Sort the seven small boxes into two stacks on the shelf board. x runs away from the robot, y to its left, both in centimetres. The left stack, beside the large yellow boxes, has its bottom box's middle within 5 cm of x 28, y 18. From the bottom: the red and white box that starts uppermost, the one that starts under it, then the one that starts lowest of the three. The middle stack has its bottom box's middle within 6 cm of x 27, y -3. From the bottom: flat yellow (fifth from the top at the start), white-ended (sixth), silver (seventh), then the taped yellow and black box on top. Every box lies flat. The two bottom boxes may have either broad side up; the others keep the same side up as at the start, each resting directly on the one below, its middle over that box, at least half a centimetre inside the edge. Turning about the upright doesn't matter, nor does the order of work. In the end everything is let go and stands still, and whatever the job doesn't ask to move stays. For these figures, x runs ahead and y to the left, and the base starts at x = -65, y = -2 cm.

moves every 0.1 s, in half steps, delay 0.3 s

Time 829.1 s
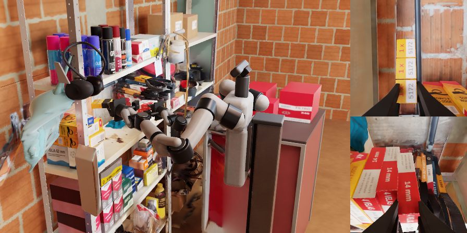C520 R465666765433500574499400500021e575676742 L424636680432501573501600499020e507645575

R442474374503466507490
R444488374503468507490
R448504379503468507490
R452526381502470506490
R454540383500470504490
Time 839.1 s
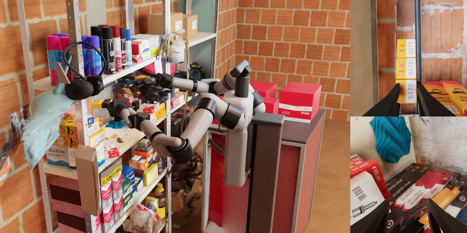C520 R450653773443569545446427542045e561639753 L424636680432501573501600499019e507645575

R581498439542512550500
R563542453536510541500
R547592466529510534500
R527608481516508519500
R511598485506506509500
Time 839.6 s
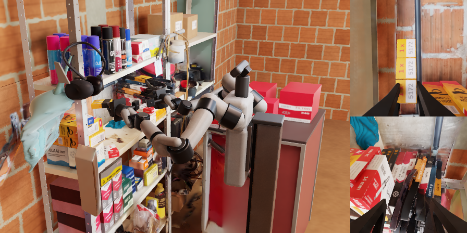C520 R470654759430518570486402511052e574650754 L424636680432501573501600499019e507645575

R501542491502502506500
R497508493e507530480
R498496494e507514491
R496500495
R497504493
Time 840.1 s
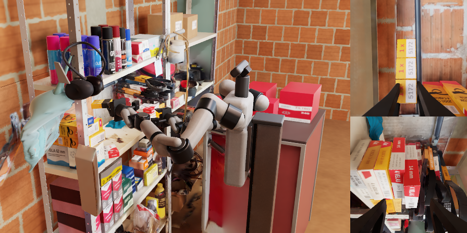C520 R476673756434501575498400500052e580672745 L424636680432501573501600499019e507645575

R496502491
R497500493
R498500494
hold
hold
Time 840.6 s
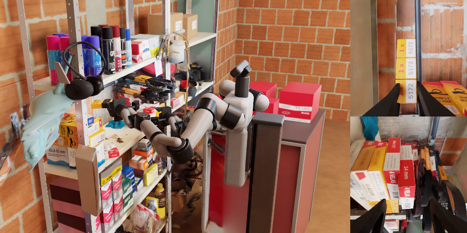C520 R476672757434499575500400499052e580674744 L424636680432501573501600499019e507645575

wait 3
R484496519
R466496540
R462496550
R464504545
R479508523501500497460
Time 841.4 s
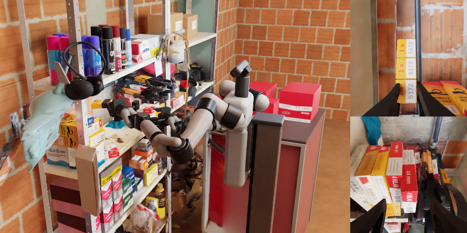C520 R474672756432501574500400501052e580675743 L424636680432501573501600499019e507645575

R496502510502502499460e499508492
R501500502502500499470e501508493
R501502502500500500488
R500500504500502500489
R502500504500502500489
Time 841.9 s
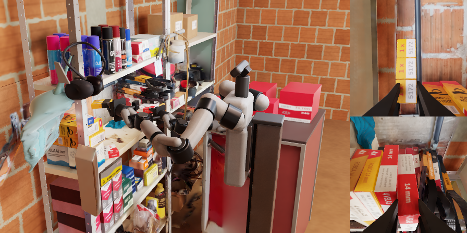C520 R467672764433500574500400500022e577677742 L424636680432501573501600499019e507645575

R494478491500498500490
R489460479500494500490
R466466438500474500490
R450470404503458503490
R441482381504448505490
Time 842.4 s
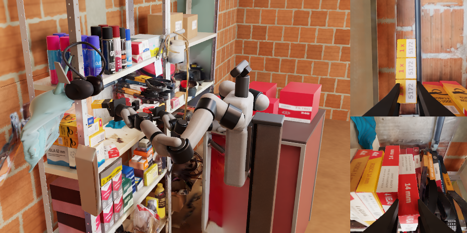C520 R467672763432501573499400501021e577677741 L424636680432501573501600499019e507645575

R441490377503446503490
R445498376502448504490
R449506374500448504490
R450518371500448504490
R455528378502450504490
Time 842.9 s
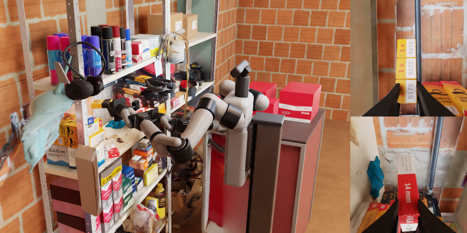C520 R454670738409502542497400500021e576677741 L424636680432501573501600499019e507645575

R457524377500450506490
R456518375500450506490
R456516380500452506490
R457512384500454506490
R465504408498464505490
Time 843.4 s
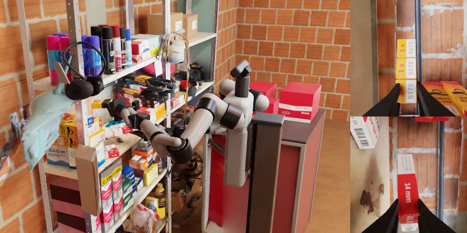C520 R443680706400503498497400500021e571679737 L424636680432501573501600499019e507645575

R474494431498474505490
R486486465499486507490
R493480488499494507490
R497482499
R496482500
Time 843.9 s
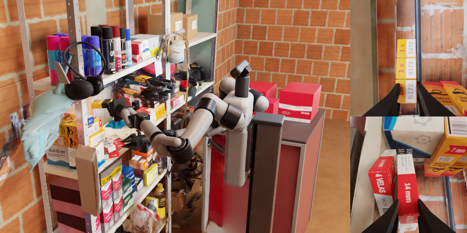C520 R436688683406503467497400500021e561678732 L424636680432501573501600499019e507645575

R496482502
R496480502
R496486502
R497492499
R499494498
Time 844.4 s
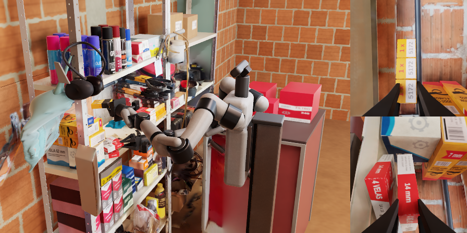C520 R435686682406502466498400500021e560678732 L424636680432501573501600499019e507645575

hold
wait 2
R500512500
R501524497
R500534496
R503534490
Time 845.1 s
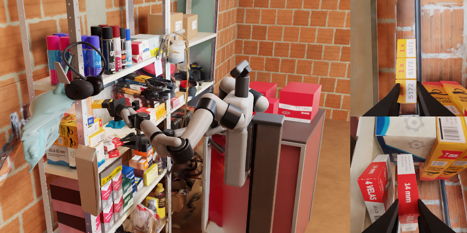C520 R435685682406500465500400501021e560678731 L424636680432501573501600499019e507645575

R504522490499500498540
R504512494499500498540e507512491
R503506497502500499528e506510493
R504508494501500497508
R506510493
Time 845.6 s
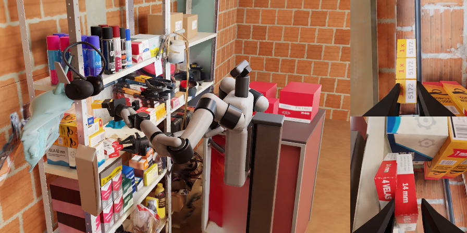C520 R434690682406500466500400500041e559679730 L424636680432501573501600499019e507645575

R506510493
R504510498
R525508509
R546506518
R561506538501504497500
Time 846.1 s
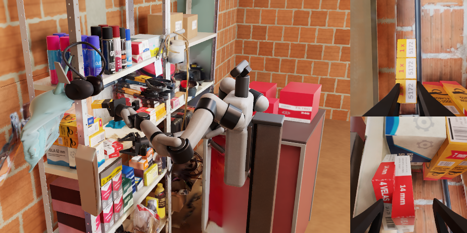C520 R434690682406499466501400500059e560680730 L424636680432501573501600499019e507645575

R567512553501508493500
R550486575502518488500
R528466596503526486500e554482538
R516446614503532486507e544474540
R515442623502536484507
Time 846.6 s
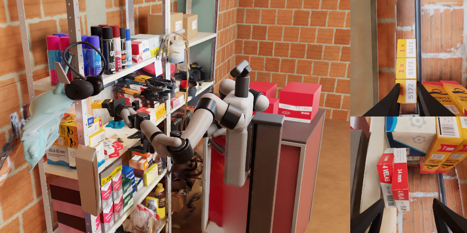C520 R446688688405500468500400501059e570679736 L424636680432501573501600499019e507645575

R522448623503536480507
R521442625503536480500
R525446626501534476508
R527446625498534473506
R534452627496534469510
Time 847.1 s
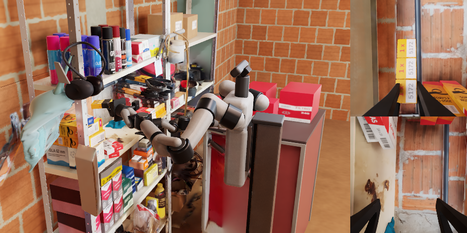C520 R450675716401515497485401502067e580672746 L424636680432501573501600499019e507645575

R540456626495532465507e517400547
R541460624494530464510e515392543
R541456624496530463507
R533462597498524473507
R524474576498520479500
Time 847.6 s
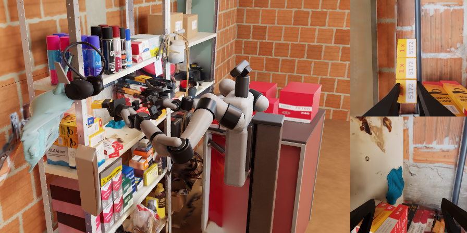C520 R457666744410538520464408513079e584657755 L424636680432501573501600499019e507645575

R513490542497512488500
R506496519499506496500
R503496507
R503498507e501486502
R503498507
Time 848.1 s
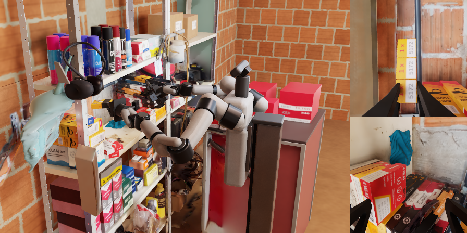C520 R463659764425557533448418524088e586642760 L424636680432501573501600499019e507645575

R501492508
R501494508
R500498506
hold
hold
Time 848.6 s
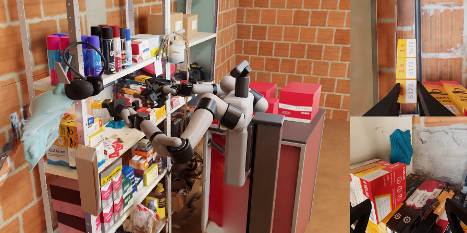C520 R464659764425557533448418524088e586641760 L424636680432501573501600499019e507645575

hold
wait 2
R482504509499502496494
R463510521497506493494
R429512533493510488481
R406512534490510487485
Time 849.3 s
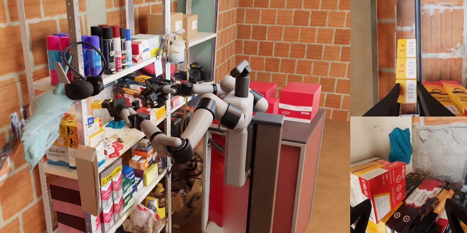C520 R464659766426558535448418525087e584641760 L424636680432501573501600499019e507645575

R393508539488512487478
R391510534488510487486
R411522519487506484486
R431532505486502482494
R456540492486498482500
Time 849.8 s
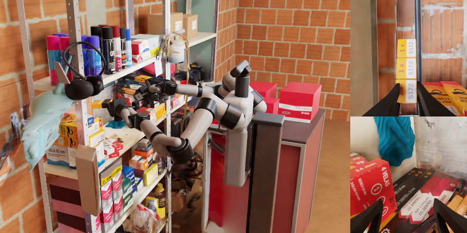C520 R447666781439568540443427537056e565643755 L424636681432501573501600499019e507645575

R475546486487498484500
R505526476492498490500
R530512468
R543502467
R553514481
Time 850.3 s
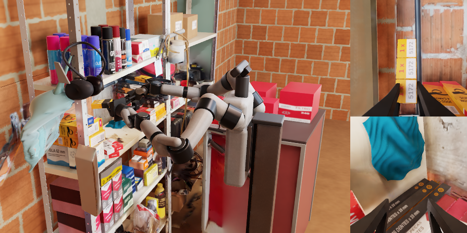C520 R436675784451580535435439546046e548641745 L424636680432501573501600499019e507645575

R543522489
R528524489498498494500
R514510492498498494500
R510498494496500495500
R507482495496500495500
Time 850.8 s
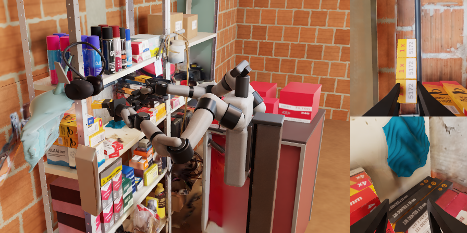C520 R443673778449579535435438544045e556642750 L424636680432501573501600499019e507645575

R503470497
R505452491501500502500
R512436487504500505500
R542452466521506524500
R569474446536512541500
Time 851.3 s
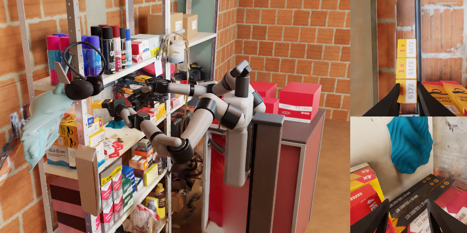C520 R445670778451580534434440546045e558641752 L424636680432501573501600499019e507645575

R586510435542512546505
R594528445539514543505
R589512449541514548506
R583504438540512551500
R565552452534512540500
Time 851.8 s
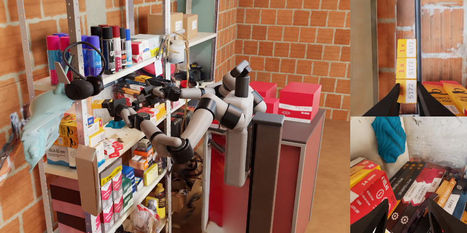C520 R455660768436555553456417534047e568642756 L424636680432501573501600499019e507645575

R546594464528512532500
R525606477516510519500
R513596484506506509500
R501542491
R497508493
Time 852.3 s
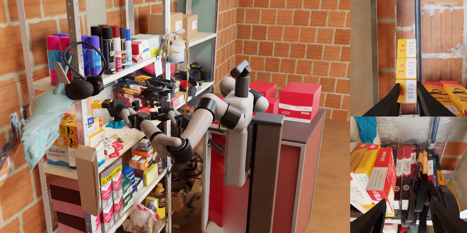C520 R475670758432503573496400501052e578665749 L424636680432501573501600499019e507645575

R495496493
R495494493
R496494495
R496496495
R497496497
R497496497
R499496498
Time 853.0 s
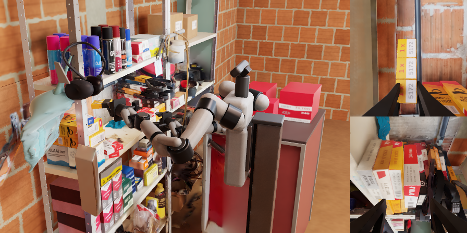C520 R476679757434500575499400500052e581676743 L424636680432501573501600499019e507645575

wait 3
R482496520
R464494538
R459498547
R461502537
R477498522498498501460
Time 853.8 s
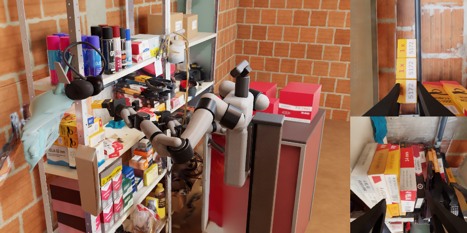C520 R474678757433499574500400499052e580676742 L424636680432501573501600499019e507645575

R490498506498500501460
R499502498500500500472
R500500500500500500487
R501500502500500500488
R500500500500500500488
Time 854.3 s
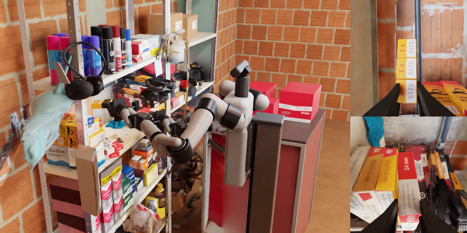C520 R467678765433500574500400500024e577677741 L424636680432501573501600499019e507645575

R494480485500496500490
R487460473500494500490
R465462434500482500490
R449466406502472504490e476500488
R438482380501464502490e474510478
R436490370498462501490
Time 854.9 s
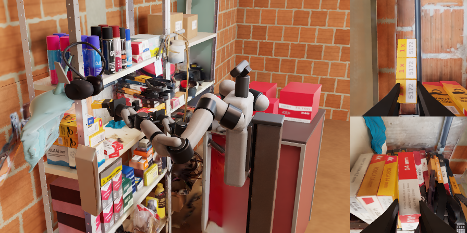C520 R465677761430502572499400501023e576676742 L424636680432501573501600499019e507645575

R442496368499464503490
R446490373502466504490
R455490367502464504490
R459492363502462504490
R461494367502464506490
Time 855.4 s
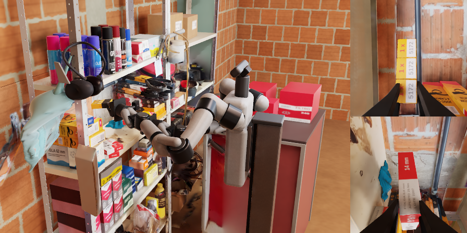C520 R452677731412502548498400501023e569677737 L424636681432501573501600499019e507645575

R460496365500464504490
R462494369500466504490
R462492371500466504490
R470492400499474503490
R478490425499480503490
